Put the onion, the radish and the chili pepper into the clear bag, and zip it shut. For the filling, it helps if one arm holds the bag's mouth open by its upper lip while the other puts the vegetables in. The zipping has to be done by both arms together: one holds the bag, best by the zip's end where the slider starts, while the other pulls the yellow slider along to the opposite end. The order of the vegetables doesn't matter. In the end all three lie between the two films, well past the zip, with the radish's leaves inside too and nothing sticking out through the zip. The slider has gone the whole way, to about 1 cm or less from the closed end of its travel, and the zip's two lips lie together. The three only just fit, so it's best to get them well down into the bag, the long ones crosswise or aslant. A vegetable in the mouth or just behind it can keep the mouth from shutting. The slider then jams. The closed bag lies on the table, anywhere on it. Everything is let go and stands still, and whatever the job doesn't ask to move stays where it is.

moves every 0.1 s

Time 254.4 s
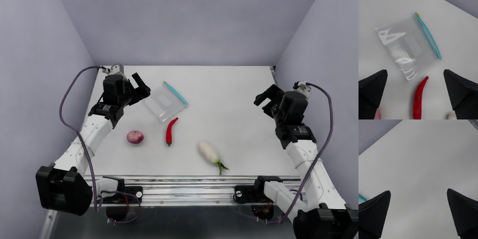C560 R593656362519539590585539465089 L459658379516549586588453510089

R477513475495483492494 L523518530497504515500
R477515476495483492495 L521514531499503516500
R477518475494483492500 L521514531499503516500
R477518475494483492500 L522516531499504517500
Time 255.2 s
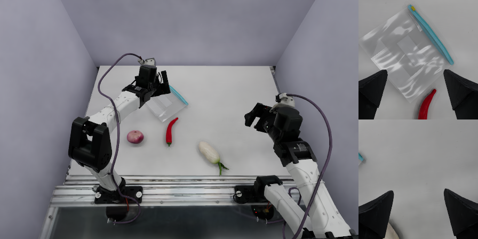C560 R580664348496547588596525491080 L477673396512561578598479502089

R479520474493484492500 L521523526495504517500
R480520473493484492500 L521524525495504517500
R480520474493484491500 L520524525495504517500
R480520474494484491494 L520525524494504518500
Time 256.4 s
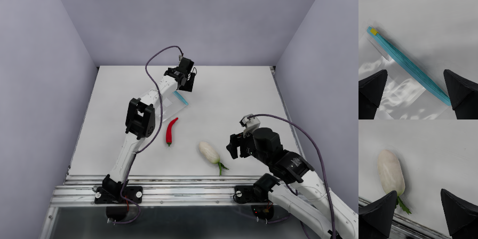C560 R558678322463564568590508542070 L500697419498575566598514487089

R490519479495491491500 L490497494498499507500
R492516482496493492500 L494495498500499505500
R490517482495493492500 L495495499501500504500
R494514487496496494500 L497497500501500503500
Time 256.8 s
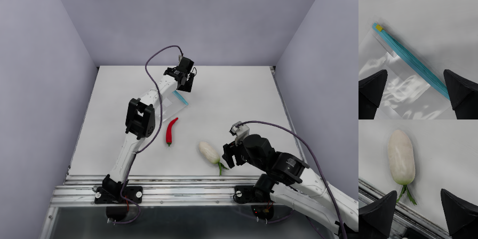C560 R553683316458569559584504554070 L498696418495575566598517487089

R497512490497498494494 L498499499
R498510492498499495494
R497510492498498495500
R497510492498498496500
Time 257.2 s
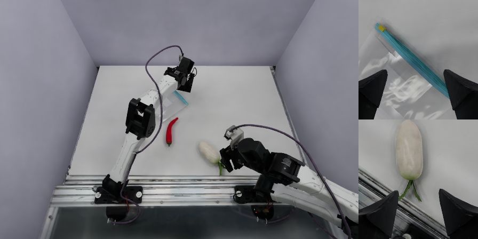C560 R551685312457572555580502560064 L498695418494575566597519487089

R499509495498500496500
R499507495498500497500
R499507496498500497500
R499507496499500497500
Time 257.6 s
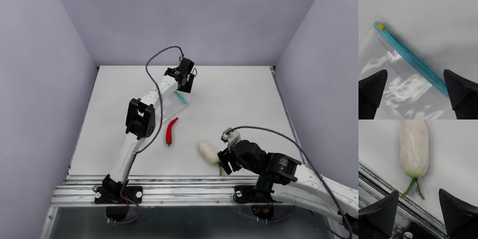C560 R550687310457574552578502562064 L498696417494575565597519487089

R499506496499500497500 L501497501
R500505498 L501496501
R502503501500503498500 L501496501
R504502503500504498500 L501496501
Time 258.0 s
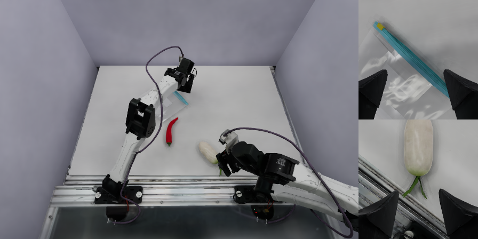C560 R549688309457575550577502564064 L498696417494575565597520487089

R504501503501503499500 L501497501
R503501502501503499500 L501496501
R503501502501503499500 L501497501
R503501502500503499500 L501497501
R503501501 L501497501
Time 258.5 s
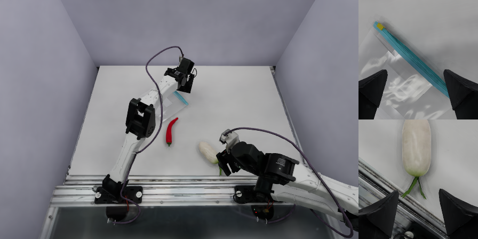C560 R549688309458575551578501563064 L498696417494575565597520487089

R502502501 L501497501
L501497501
L501497501
L501497501
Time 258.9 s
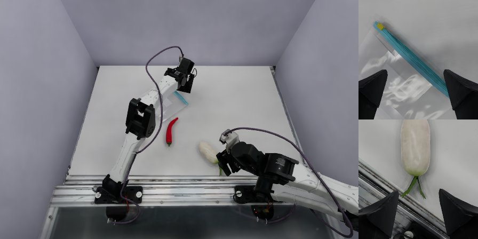C560 R549688309459575551578501562064 L498696417494575565597520487089

L501497501
L501497501
L500509499
L500521498
L496527494500499499500
L494526492500498499500
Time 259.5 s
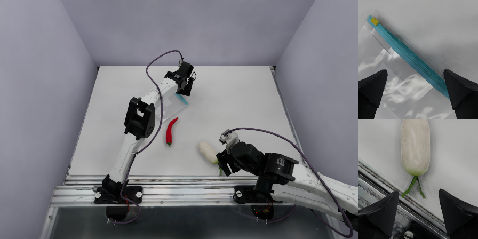C560 R549688309459575551578501562064 L496703415493576564597520487089

L489514490502496499500
L485501489503494498500
L481493489504492497500
L478490490505491498500
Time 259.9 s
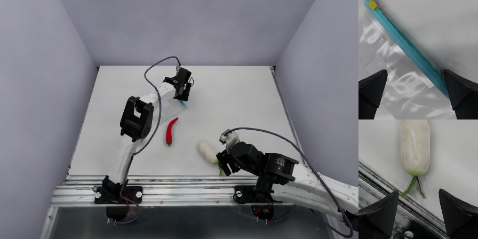C560 R549688309459575551578501562064 L493706410492577563597520489089

L476493488504490498500
L474499486503490500500
L471502486502489500500
L469503486502489500500
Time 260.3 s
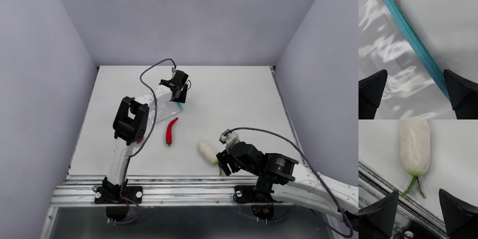C560 R549688309459575551578501562064 L489704405489576564598519494089

L467503487502488500500
L466502487502488500500
L467501487502488501500
L468502486501488501500
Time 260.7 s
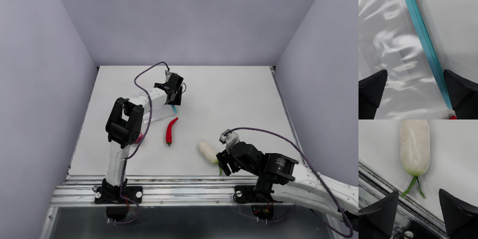C560 R549688309459575551578501562064 L482703400485576564598518501089

L478490494501490501500
L487477502501492501500
L494475511500487500481
L497475516500481500481
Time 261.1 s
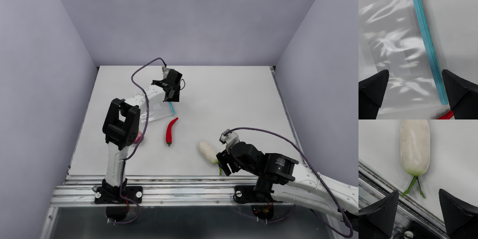C560 R549688309459575551578501562064 L481693402483573566599515509077

L496489513498480500467
L492515503493482503480
L487536492488485506486
L487537491488487506500
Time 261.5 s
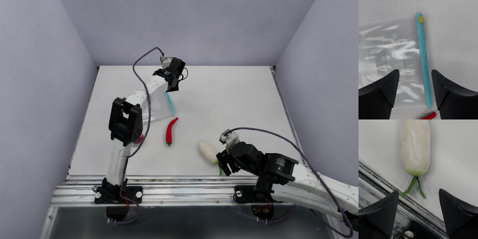C560 R549688309459575551578501562064 L482687407477572565597510523051

L489527496491488505500
L491520499494488504500
L491519498494491504500
L490523495494493505500
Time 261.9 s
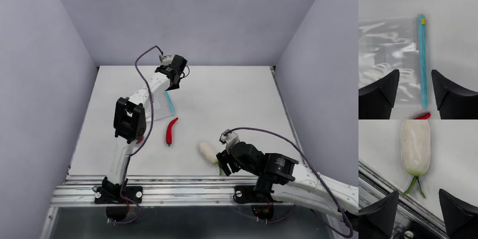C560 R549688309459575551578501562064 L483686409473573563595509530051

L489527493493495506500
L490527494493496506500
L491527495494496506500
L491526496494496506500
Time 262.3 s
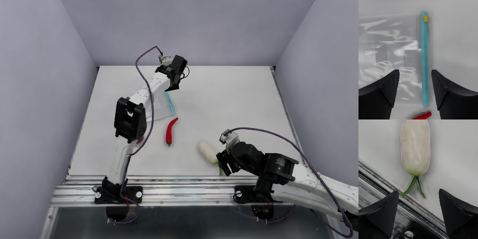C560 R549688309459575551578501562064 L482688408471574561594511532051

L492523496495497505500
L494515497496498504500
L497503499
L499496500
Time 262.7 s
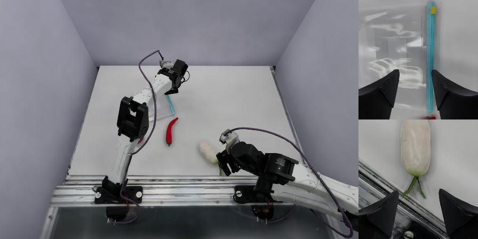C560 R549688309459575551578501562064 L480693406466576556593517533051

L500495502
L500498501
hold
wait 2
R498514497500499500500 L506510499501501499494
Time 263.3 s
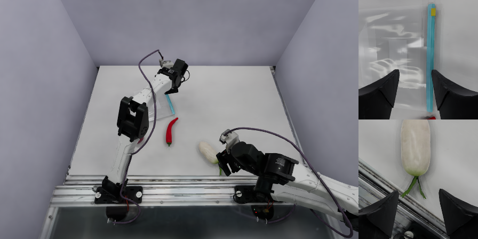C560 R549688309459575551578501562064 L480693407466575557593517533051

R496525496500498500500 L510520498501501499494
R495530495 L511525498500501499489
R494524498 L512524498501502499488
R492516501502500503500 L512520501502502499489
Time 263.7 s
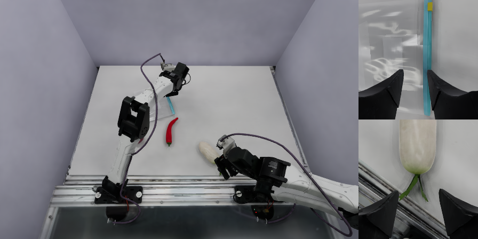C560 R550698307460578549577500564064 L482698406467575557593517533036

R494513503503501503500 L509522500501501499494
R495511503503501503500 L507519500
R496505504503501503500 L506515500
R496503504502501502500 L505516499
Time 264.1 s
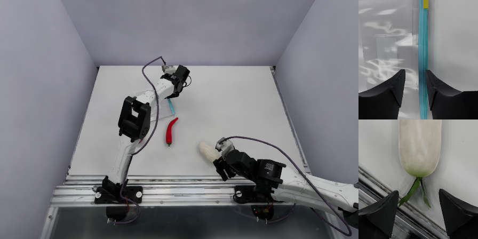C560 R549703307458577549576500565064 L483700406467575558593515533033

R497502504502502502500 L504517498
R498505503 L504518498
R499508502 L503519497
R499508502 L503518498
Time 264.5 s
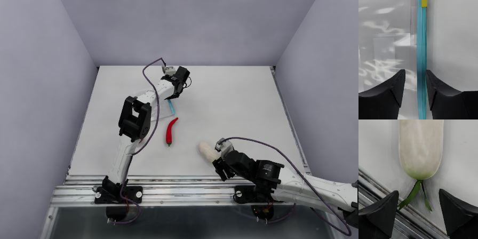C560 R549705308458576549576501565064 L483702406468575558593515533033

R499505502 L503516498
R499502502502501501494 L503514498
R499499503502501501494 L503512497
R499498503502501501488 L502512497
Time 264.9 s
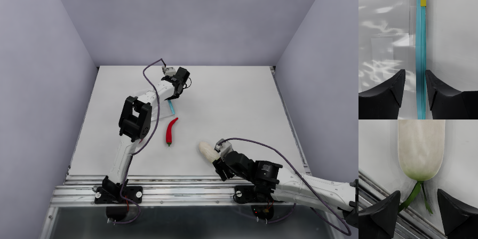C560 R548706308458576549576501565058 L483703407468575558593515533033

R500498503502502501488 L502511497
R500498502501501500488 L503511497
R501499502501501500492 L502510497
R501500501501501500495 L502507498
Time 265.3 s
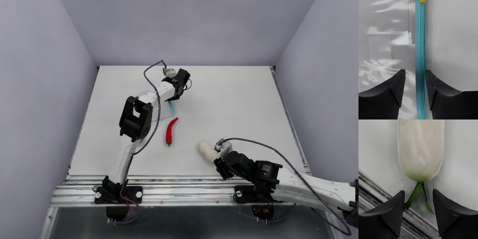C560 R548706308458576550577501564044 L484706406468575558593516532033

L501503499
hold
hold
hold
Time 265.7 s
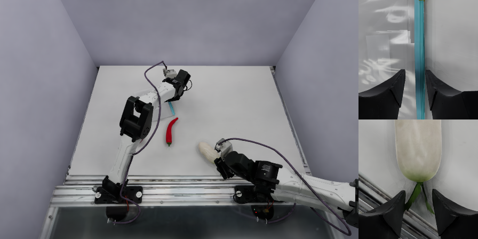C560 R549706308459576551577500564043 L484706406468575557593516532033

R500500499500500500494 L500499501500500500494
R500500499499500500494 L500499501500500500494
R500500500499500500488 L500499501500500500488
R500500500500500500488 L500499500500500500488
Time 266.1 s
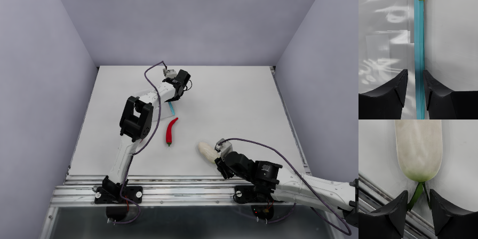C560 R549706308458576550577500564032 L484706406468575557593516532024

R500500500500500500488 L500499500500500500490
R499500499500499500492 L500499500500500500493
R500500500500500500495 L500498501500500500494
L500499500500500500494
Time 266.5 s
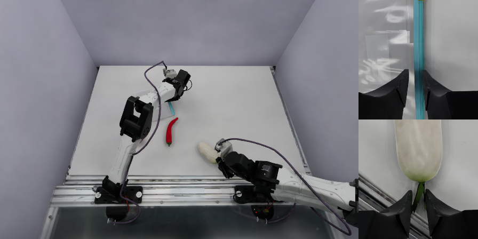C560 R549706308458576550577500564022 L484706406468575557593516532022

L500499500500500500504
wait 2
R500500500500500500494
R500500500500500500494
R500500500500500500489
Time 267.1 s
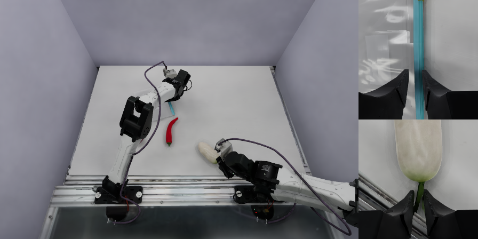C560 R549706308458576550577500564017 L484706406468575557593516532022

R500500500500500500490
R500500500500500500491
R500500500500500500495
R500500500500500500495
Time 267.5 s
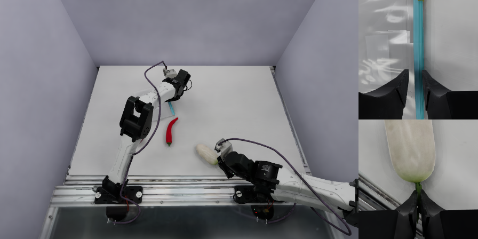C560 R549706308458576550577500564006 L484706406468575557593516532022

R500500500500500500495
R500500500500500500495
R500500500500500500504
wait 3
L500487500500500500506
L500476500
L498468499500504499500
